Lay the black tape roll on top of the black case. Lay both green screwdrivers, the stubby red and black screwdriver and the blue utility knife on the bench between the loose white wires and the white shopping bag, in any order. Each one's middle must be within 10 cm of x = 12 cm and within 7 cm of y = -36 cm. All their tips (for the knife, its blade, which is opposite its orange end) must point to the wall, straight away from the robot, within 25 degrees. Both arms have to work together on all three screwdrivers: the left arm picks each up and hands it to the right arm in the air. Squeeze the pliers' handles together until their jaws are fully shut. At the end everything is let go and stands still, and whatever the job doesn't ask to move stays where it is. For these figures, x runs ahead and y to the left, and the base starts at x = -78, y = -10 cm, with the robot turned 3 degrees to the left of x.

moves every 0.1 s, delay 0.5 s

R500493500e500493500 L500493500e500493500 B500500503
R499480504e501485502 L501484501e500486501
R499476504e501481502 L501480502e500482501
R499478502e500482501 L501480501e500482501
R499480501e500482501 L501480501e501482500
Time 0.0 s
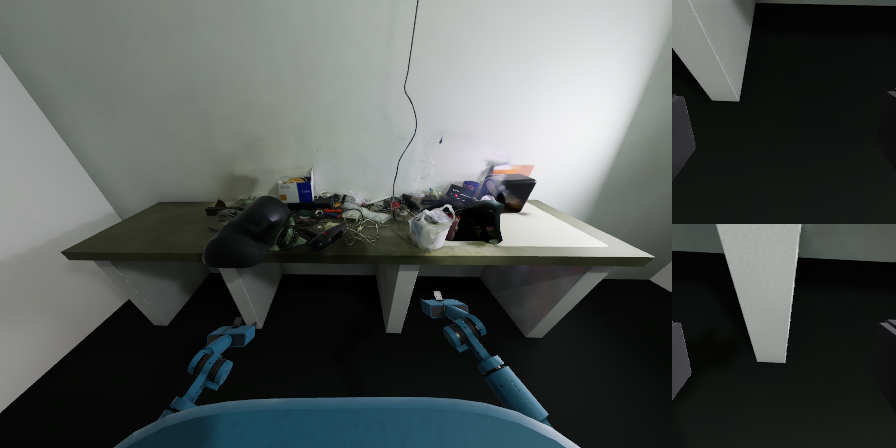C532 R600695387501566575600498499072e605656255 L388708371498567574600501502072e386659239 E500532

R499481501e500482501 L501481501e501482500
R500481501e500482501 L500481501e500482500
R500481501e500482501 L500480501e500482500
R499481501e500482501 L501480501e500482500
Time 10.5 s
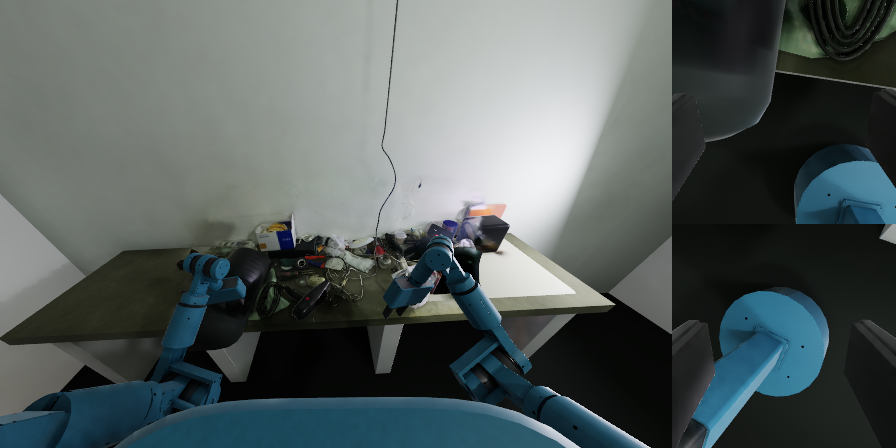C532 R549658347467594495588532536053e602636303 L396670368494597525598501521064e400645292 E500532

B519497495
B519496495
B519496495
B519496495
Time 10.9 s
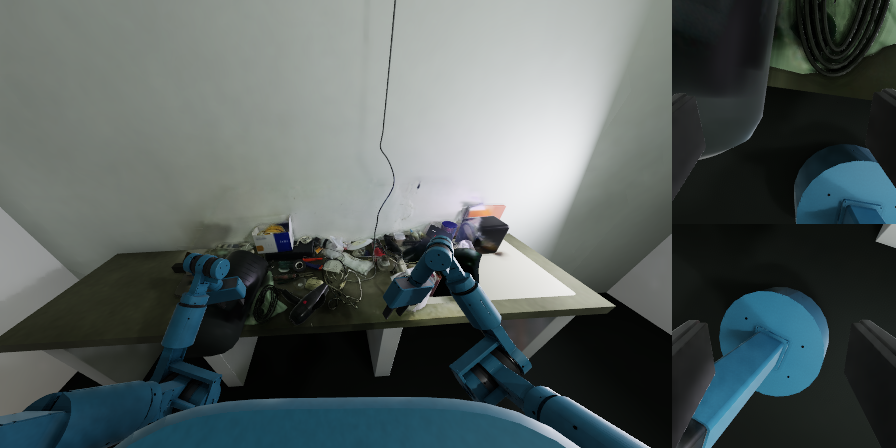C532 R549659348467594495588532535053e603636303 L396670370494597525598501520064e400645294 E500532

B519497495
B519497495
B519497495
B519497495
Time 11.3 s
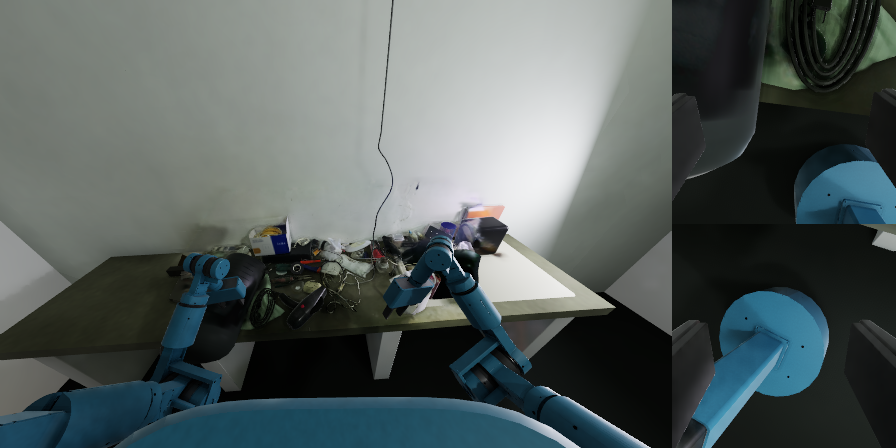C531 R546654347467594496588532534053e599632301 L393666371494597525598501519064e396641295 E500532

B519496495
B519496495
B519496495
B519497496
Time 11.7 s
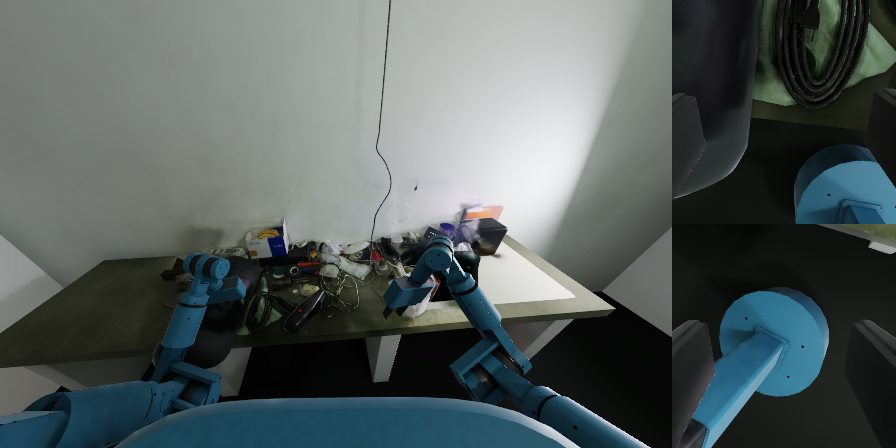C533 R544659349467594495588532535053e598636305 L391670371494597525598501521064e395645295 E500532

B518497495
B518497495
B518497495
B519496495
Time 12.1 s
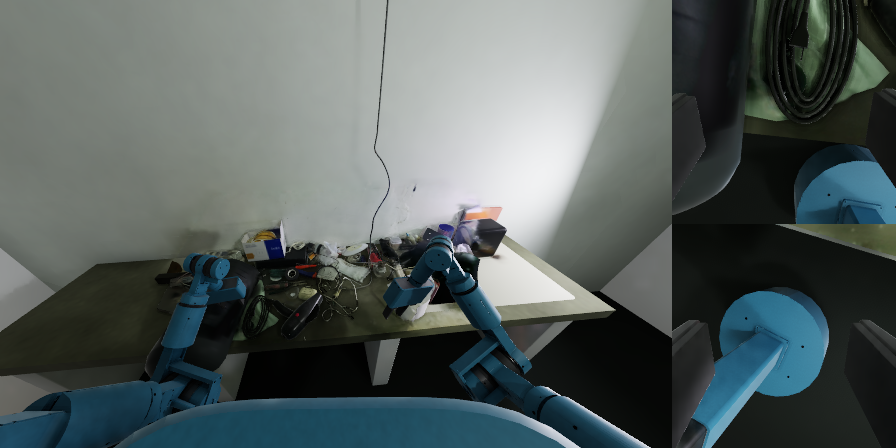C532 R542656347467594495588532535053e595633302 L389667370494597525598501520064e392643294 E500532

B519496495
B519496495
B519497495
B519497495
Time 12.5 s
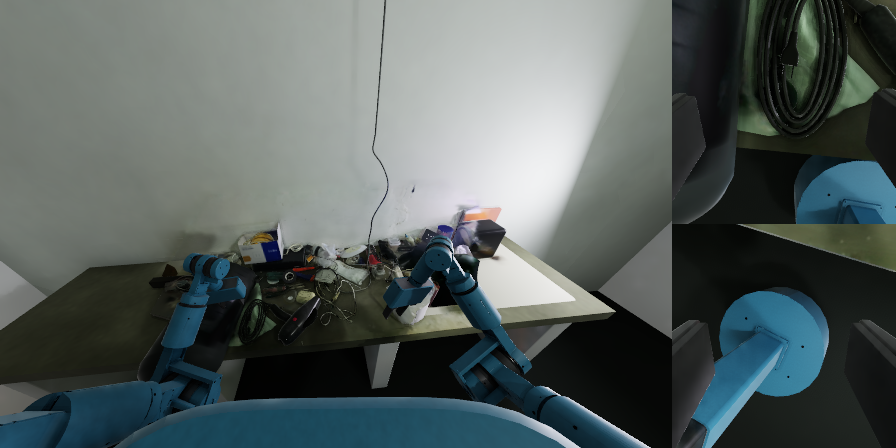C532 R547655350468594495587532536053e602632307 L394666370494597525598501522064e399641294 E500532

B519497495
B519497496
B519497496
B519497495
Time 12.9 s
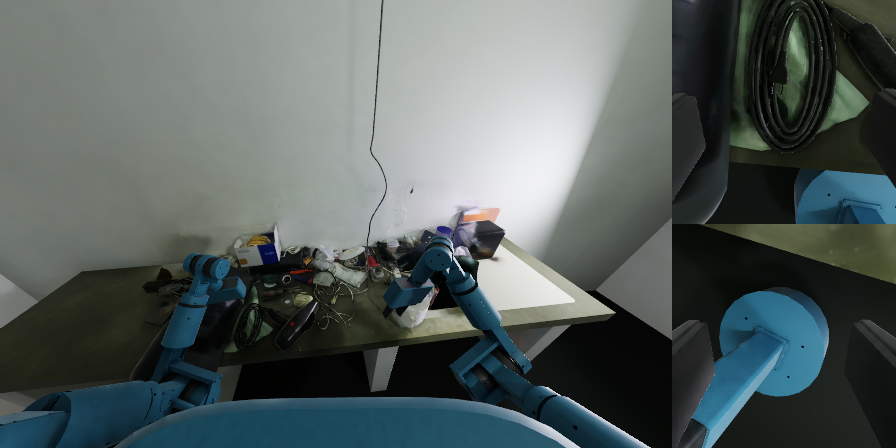C532 R544657352467594495588532535053e598634307 L392668375494597525598501520064e395643299 E500532

B519496495
B519496495
B519496495
B519497495
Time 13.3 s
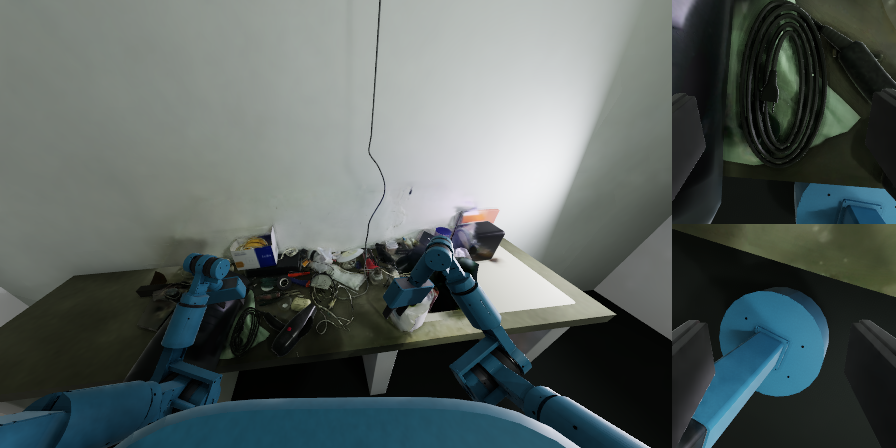C532 R542655349468594495588532536053e596632305 L389666369494597525598501522064e393642293 E500532

B519497495
B519497495
B519497495
B518496495
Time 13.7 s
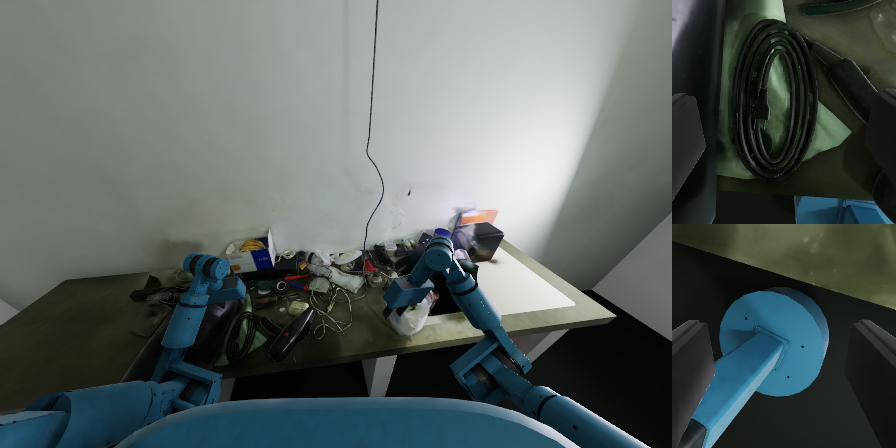C532 R544655348467594495588532535053e597632303 L392666371494597525598501520064e395641295 E500532

B518496495
B518496495
B519497495
B519497495
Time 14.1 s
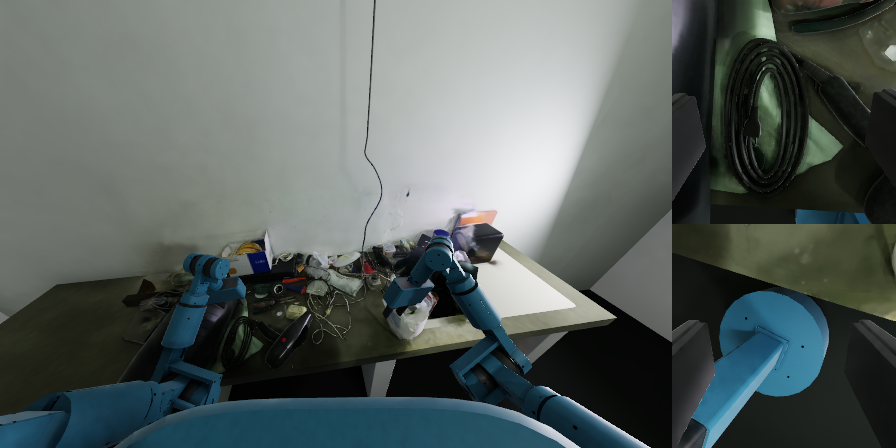C532 R543656350467594495588532535053e597633306 L390667372494597525598501521064e394642296 E500532

B519497496
B519497496
B519497495
B519497495
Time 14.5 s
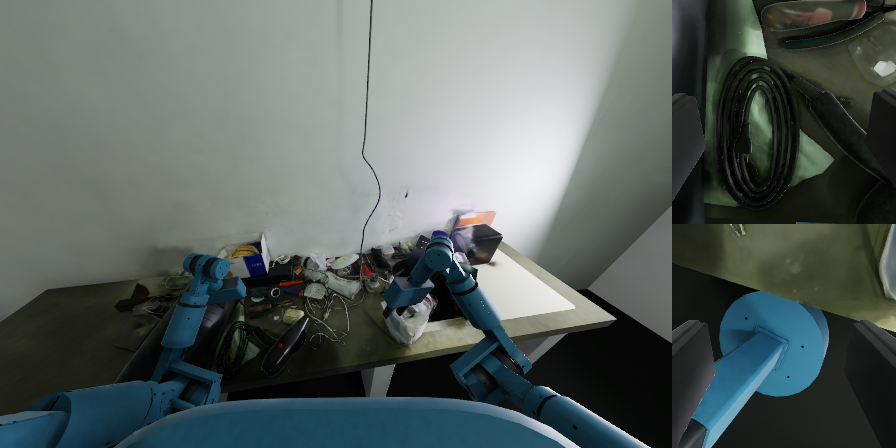C532 R544656348467594495588532535053e597633304 L391667370494597525598501521064e394643294 E500532

B519496495
B519496495
B519496495
B519497495
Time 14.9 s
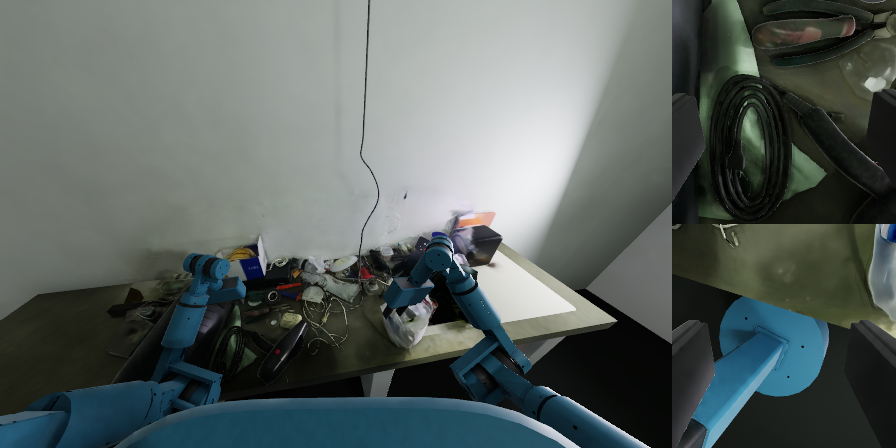C532 R540655349467594495588532535053e594632305 L387666371494597525598501521064e391641295 E500532

B519497495
B519497495
B519497495
B519497495
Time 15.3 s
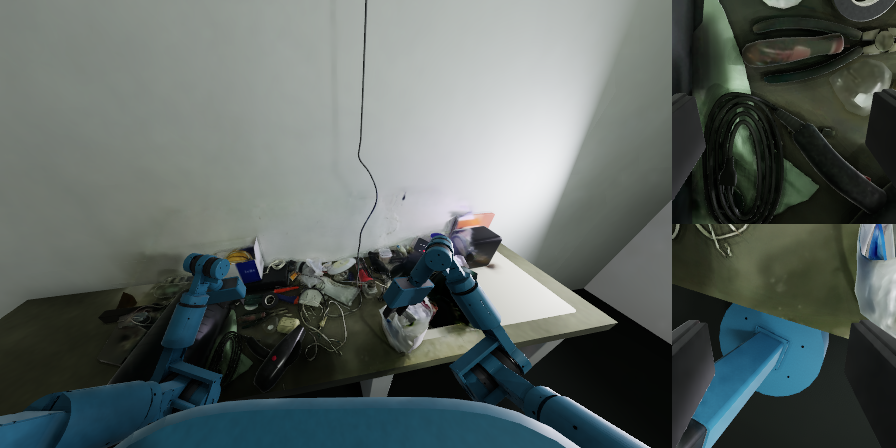C531 R539654351467594495588532535053e593632306 L387666373494597525598501520064e390641297 E500532

B519497495
B519496496
B519496495
B519496495
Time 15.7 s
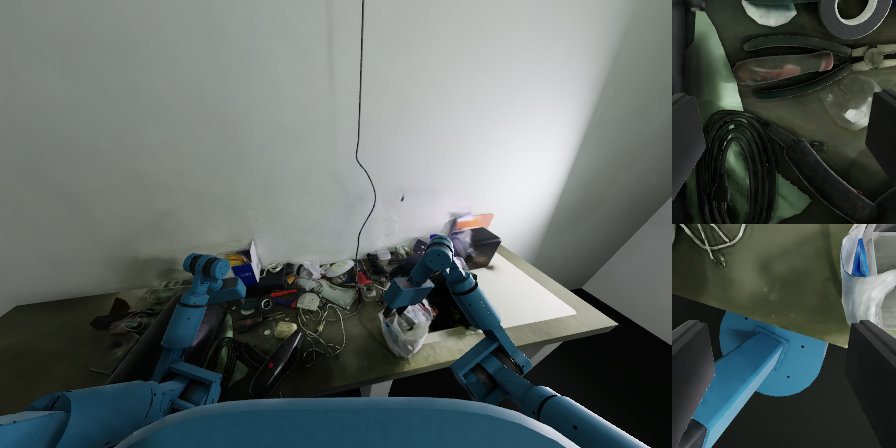C532 R546655350467594495588532536053e599633306 L393667370494597525598501521064e397642294 E500532

B519497495
B519497495
B519497495
B519497495
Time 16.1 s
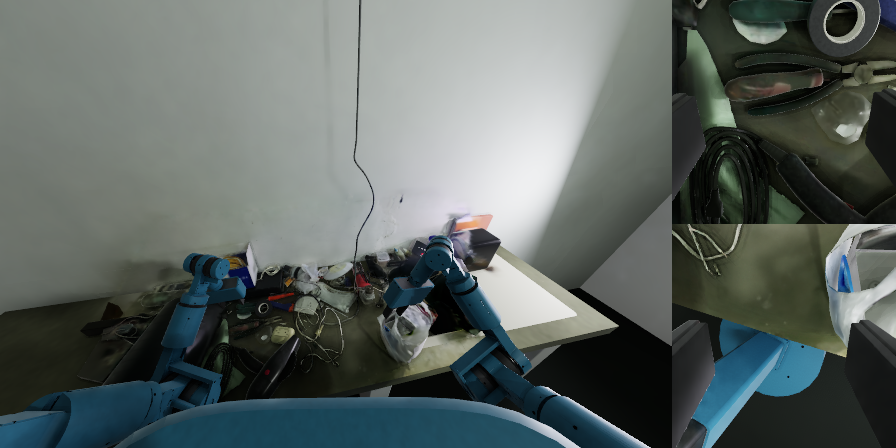C532 R546662348467594496588532534053e599639303 L394673371494597525598501519064e397648295 E500532

B519497495
B519496495
B519496495
B519496496
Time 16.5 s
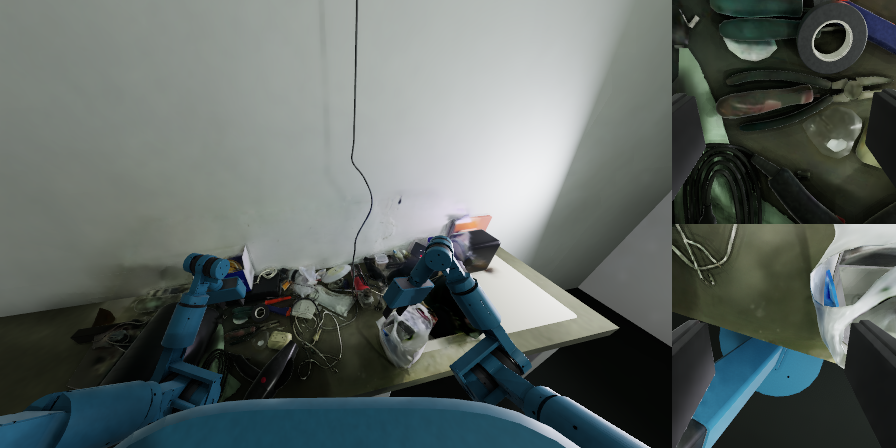C532 R544654348467594495588532535053e597632304 L391666371494597525598501520064e395641295 E500532

B519497495
B519497495
B518497495
B518497495
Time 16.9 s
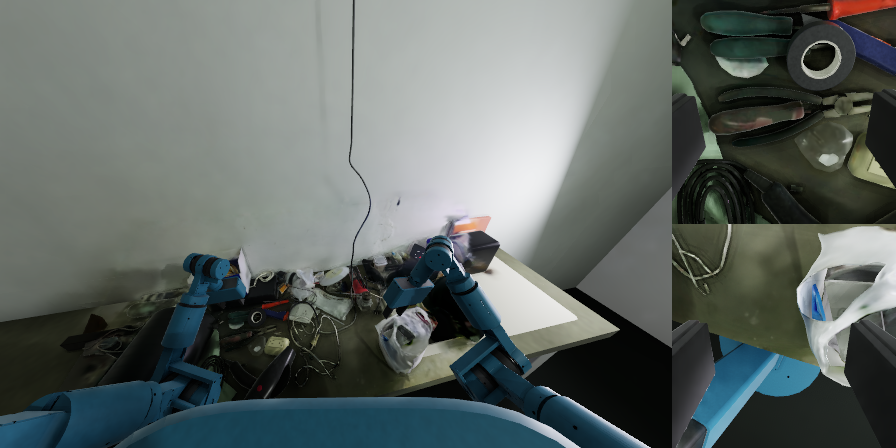C531 R542653348467594496588532534053e595630303 L389664371494597525598501520064e392639295 E500532

B519497495
B519497495
B519497495
B514497497
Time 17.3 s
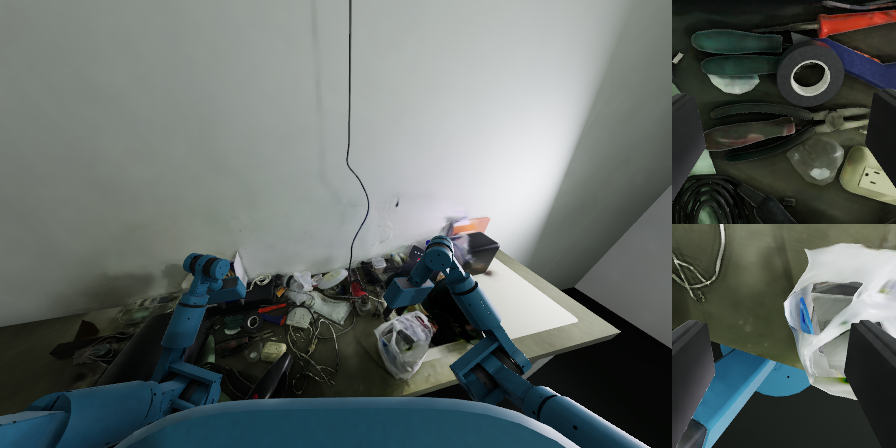C532 R545653344467594495588532535053e598630299 L393664367494597525598501520064e396639291 E500532

B509498498
hold
hold
hold
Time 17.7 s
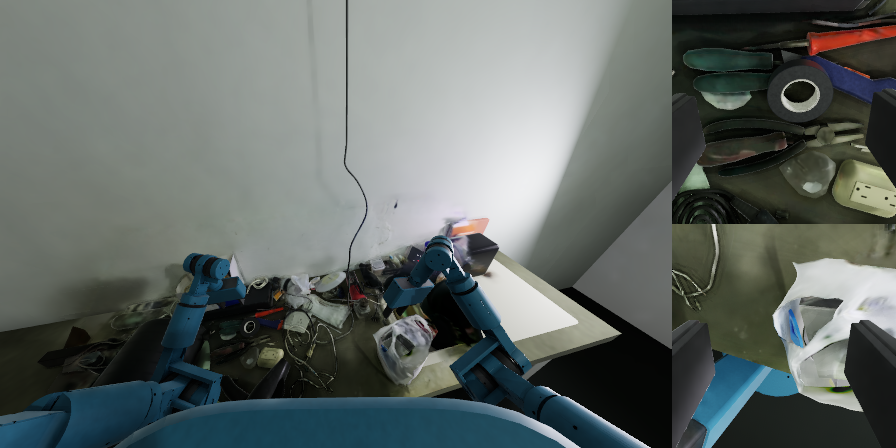C532 R542656347467594496588532534053e595634301 L389668370494597525598501520064e392643293 E500532

hold
hold
L505512496503500501500
L510525492505500501500
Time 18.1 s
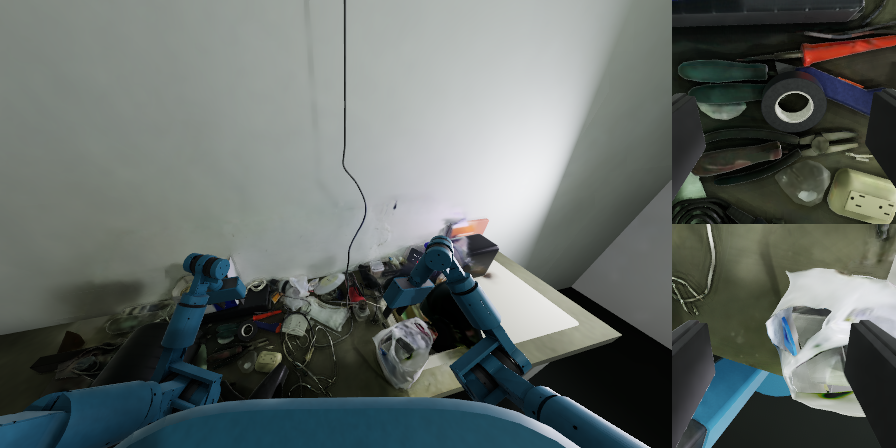C532 R545654348467594495588532536053e599631304 L392665369494597525598501521064e397641292 E500532

L515537488505501502500
L518544486507501503500
L518544485507501503500
L518543484506501502500
L514535487505500502500
L511528489503500502500
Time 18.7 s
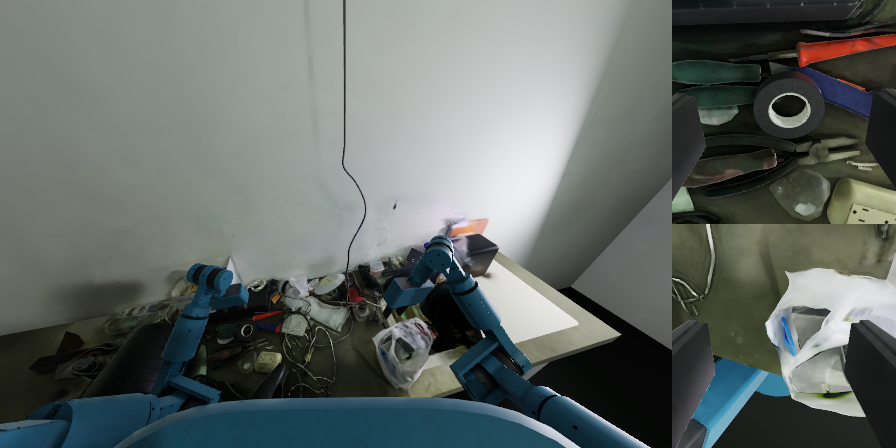C532 R544653346467594495588532535053e598630301 L395674366492595531598502520064e397646281 E500532

L506515493
L501504497
hold
hold
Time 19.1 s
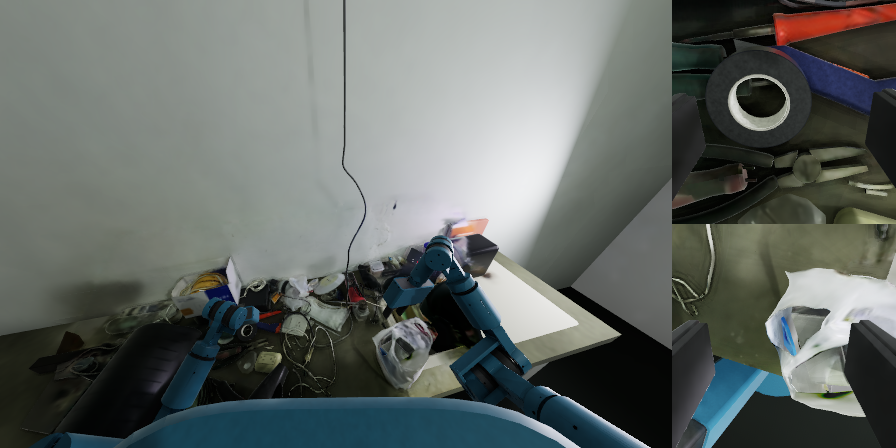C532 R544653346467594495588532535053e598630302 L402691361489590542598503520064e400654264 E500532

L499509505500500500495
L498518511501500500495
L497521511500500500491
L496521510500500500491
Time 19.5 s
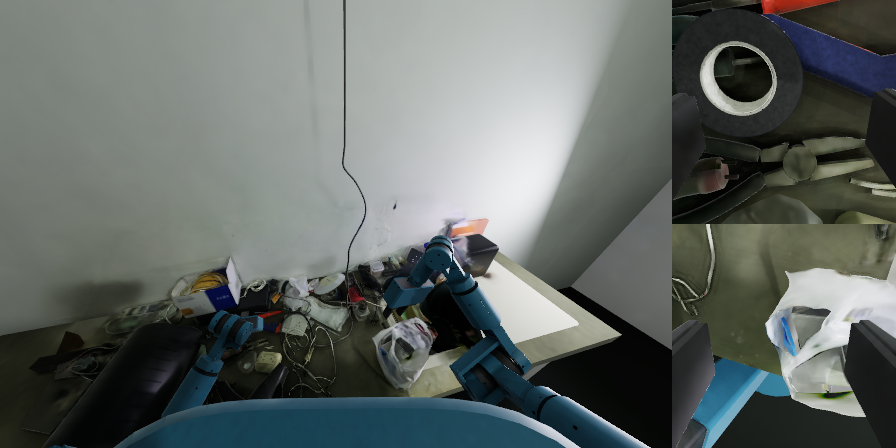C532 R544653346467594495588532535053e598630301 L403695359488590542598504519064e401656259 E500532

L497517509500500500491
L497514507500500500491
L498510506500500500491
L498509503500500500491
L499504502500500500491
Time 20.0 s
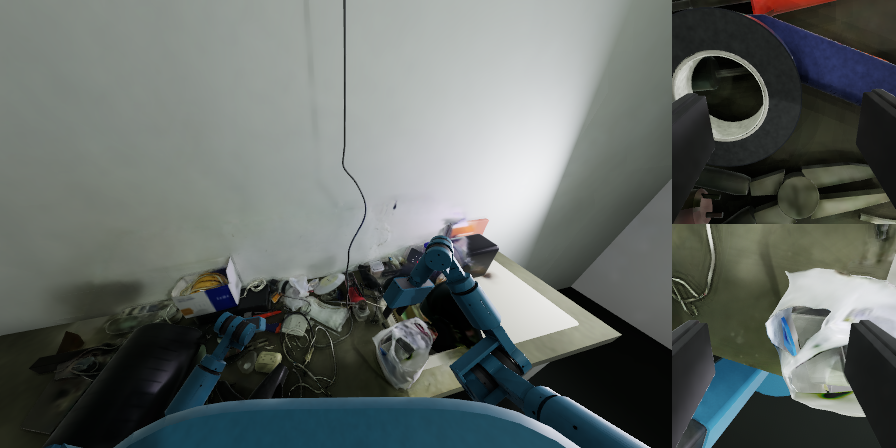C532 R544653346467594495588532535053e598630301 L403703364488589543598504519054e400656259 E500532

L500500500499500500491
L500499500500500500491
L500500500500500500491
L499500500500500500491
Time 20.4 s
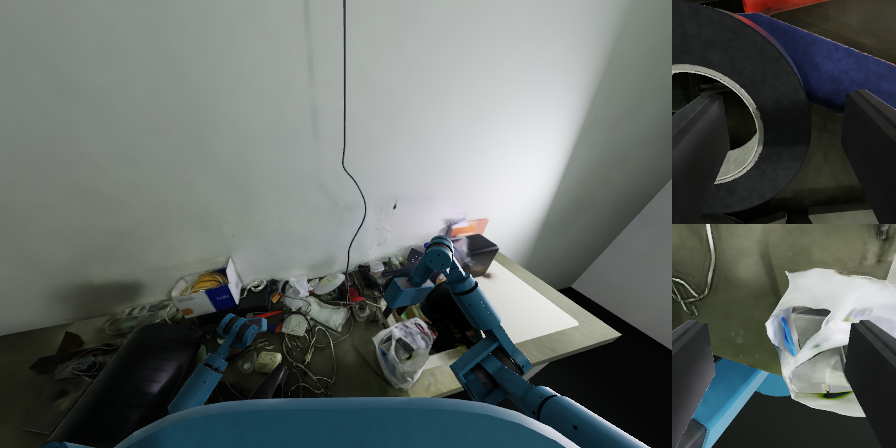C532 R544653346467594495588532535053e598630301 L402708367489589544598503519041e399655260 E500532

L500499500500500500491
L500499500500500500491
L500500500500500500491
L500500500500500500491
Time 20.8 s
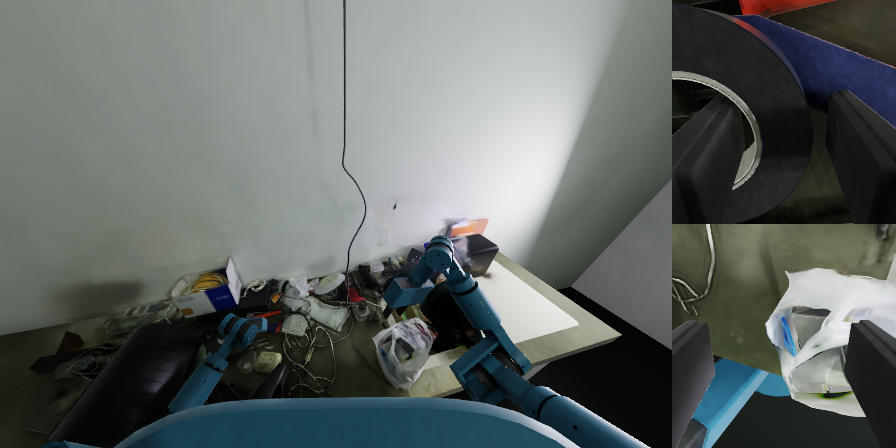C532 R544653346467594495588532535053e598630301 L402709367489589543598503519029e399655261 E500532

L500499500500500500495
L500499500500500500495
L500499500500500500495
L500500500500500500505
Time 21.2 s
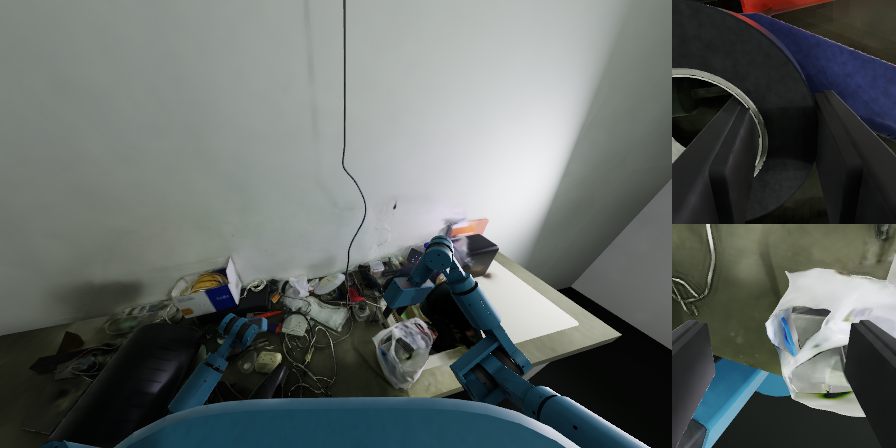C532 R544653346467594495588532535053e598630301 L402709367489589543598503519021e399655261 E500532

hold
hold
L500485499
L501471499
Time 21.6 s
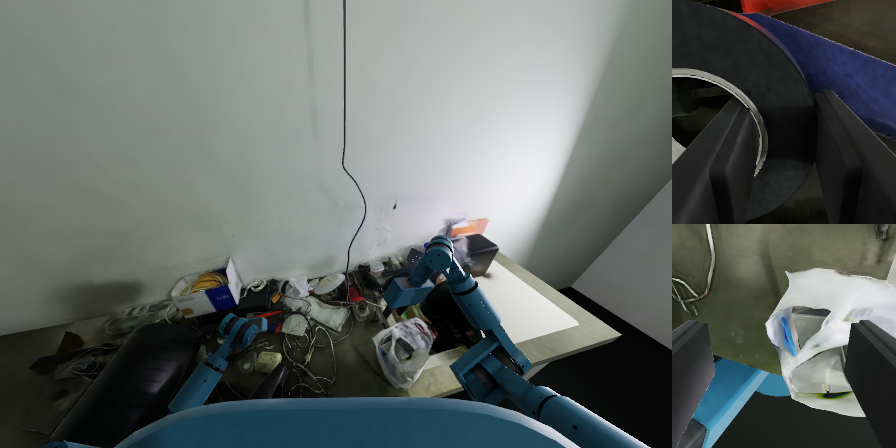C532 R544653346467594495588532535053e598630302 L402709367489589543598503519020e399655262 E500532

L502469514495500498500
L502469528491500497500
L502471545489500496500
L502473554486499496500
L502485554488499496500
L501498550490500497500
L500506536493500498500
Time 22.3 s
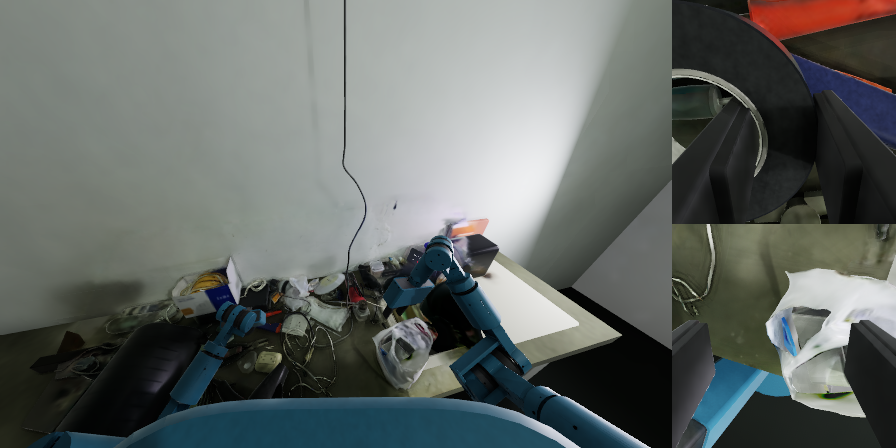C532 R544653346467594495588532535053e598630301 L402697371490593536598503519021e399649274 E500532

L499509525496500499500
L499512511
L500510505
L501507501500500500516
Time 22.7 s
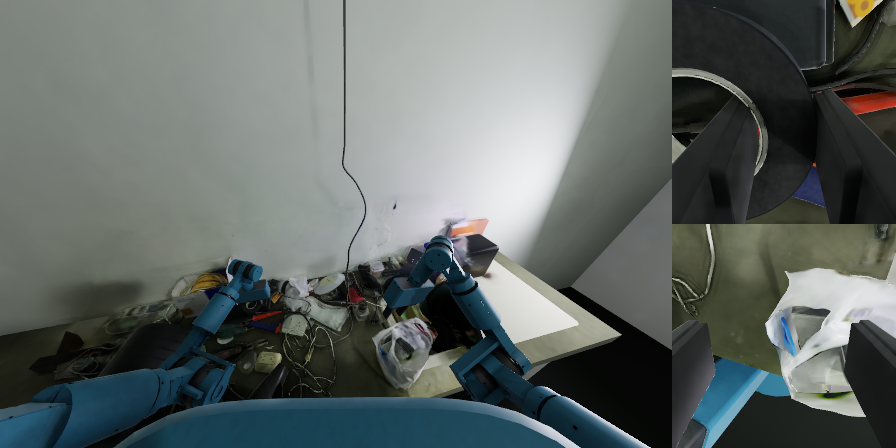C532 R544653346467594495588532535053e598630301 L403693393496599517598501519021e400631302 E500532

L500501500500500500516
L500499500500500500507
hold
hold
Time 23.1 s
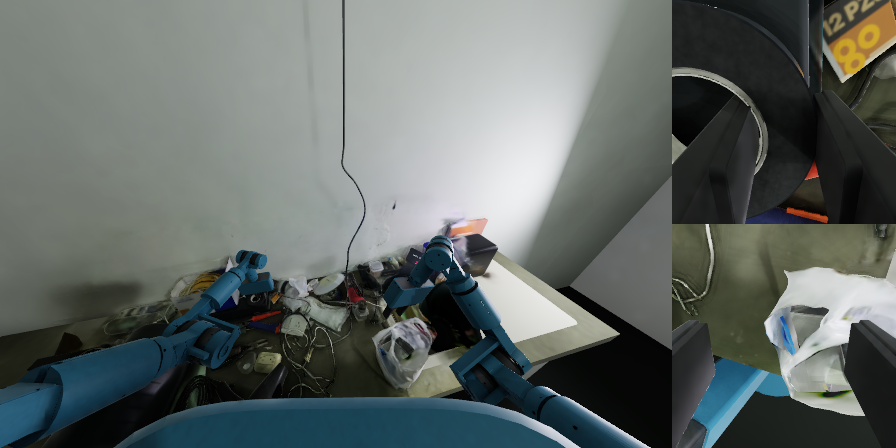C532 R544653346467594495588532535053e598630301 L403698399497599513598500519021e401619313 E500532

hold
hold
hold
hold
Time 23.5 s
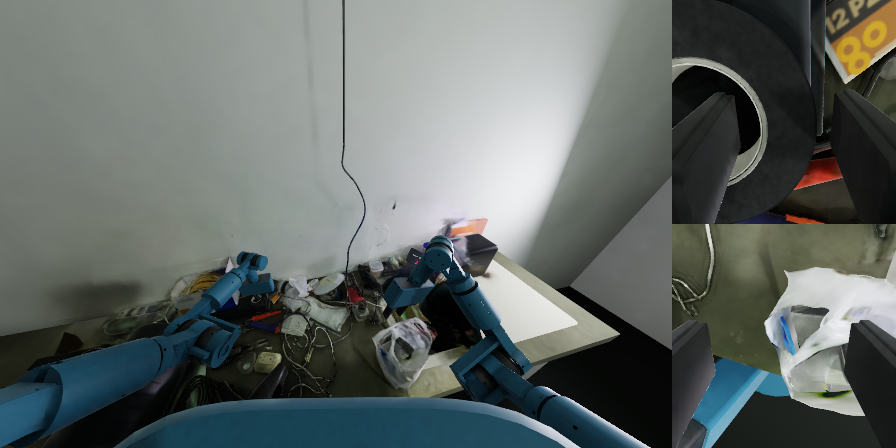C532 R544653346467594495588532535053e598630301 L403699399497599513598500519036e401619313 E500532

hold
L500487500
L500475499500499500500
L501481494500492499500
L503490489499486498500
L506497483498480498506
L506503479498475498506
L508506477498475497507
L507506477497475497505
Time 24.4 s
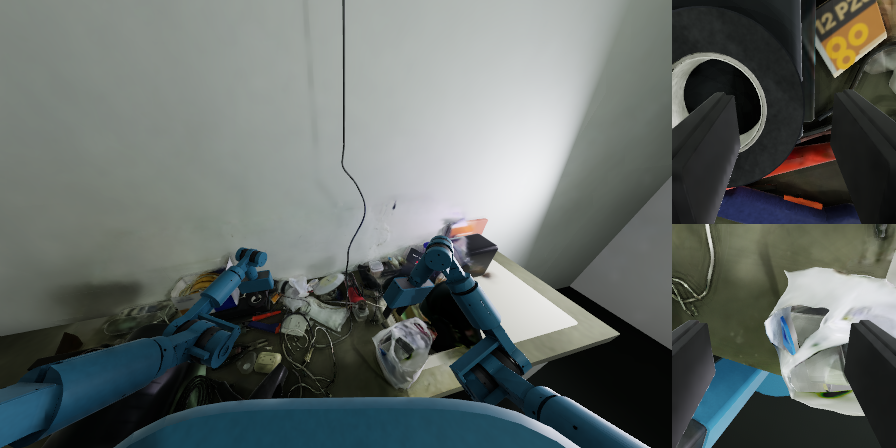C532 R544653346467594495588532535053e598630301 L403692398497599513597500525036e402620312 E500532

L507506477497475498506e506512488
L507505478498475498500e505513487
L505505478498476498505
L507505478498476497500
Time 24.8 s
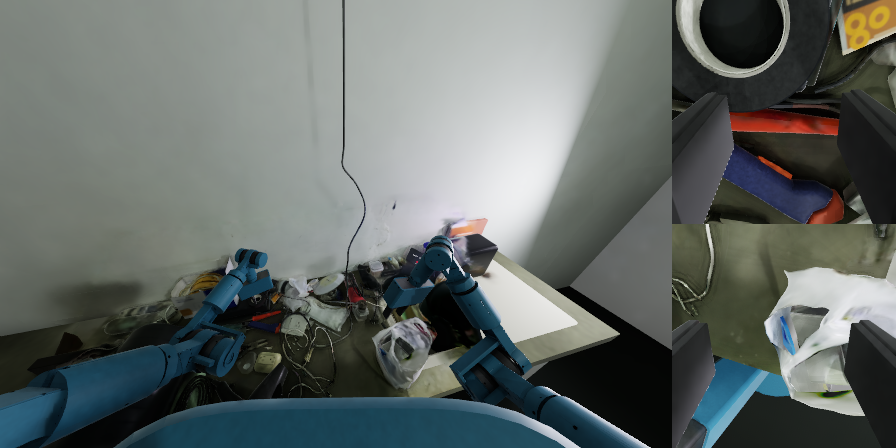C532 R544653346467594495588532535053e598630301 L405692389496600509582498557044e405625308 E500532

L506505481498479497500
L505504484498482498500e501508491
L504503487498486499505e496507492
L502502490499489500505
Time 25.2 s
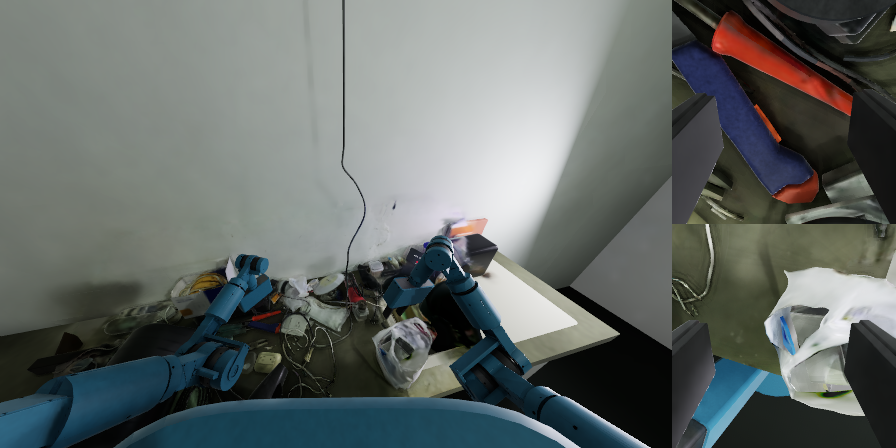C532 R544653346467594495588532535053e598630301 L408694379497600504554499584052e410630303 E500532

L501501495500494499500
L501500498
hold
hold
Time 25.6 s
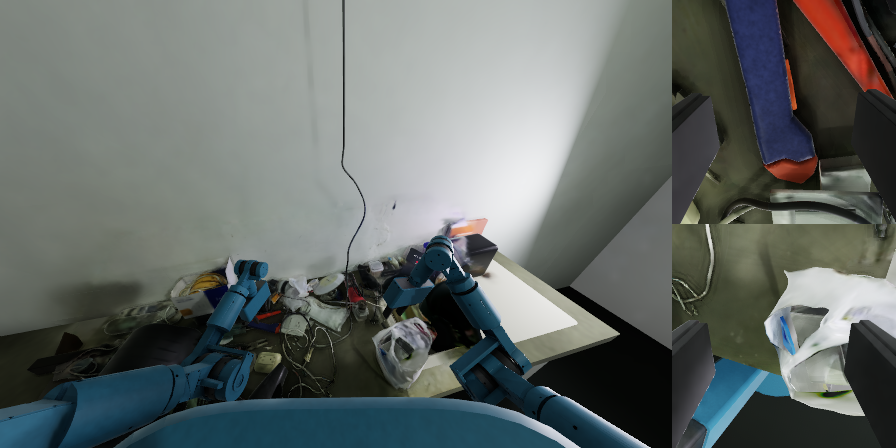C532 R544653346467594495588532535053e598630301 L410696372500600500528500596056e413634298 E500532

hold
L502515500499499501493
L503530499499498501493
L502530497499499500488
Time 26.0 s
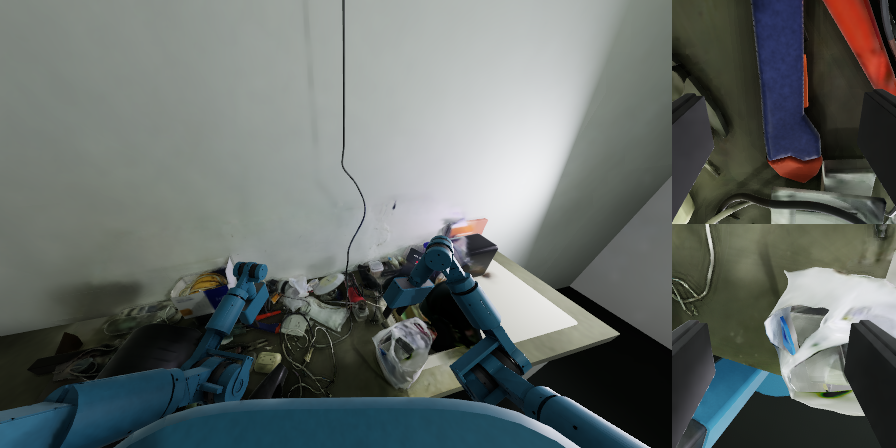C532 R544653346467594495588532535053e598630301 L410696370500600500523500597057e413635297 E500532

L501526499500499500490e488503498
L500520499500499500495e487502499
L498514499
L499507500500500500493
L500501500500500500493
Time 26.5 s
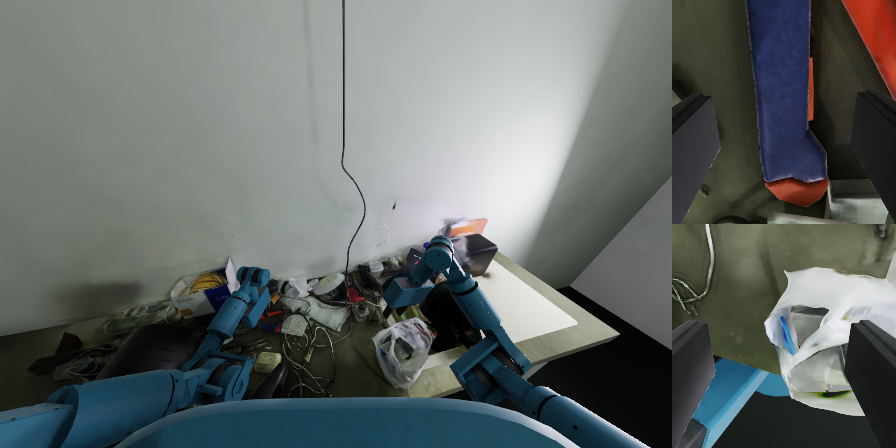C532 R544653346467594495588532535053e598630301 L411706370500600499521501598047e412636296 E500532

L500500500500500500485
L500500500500500500485
L500499500500500500485
L500499499500500500485
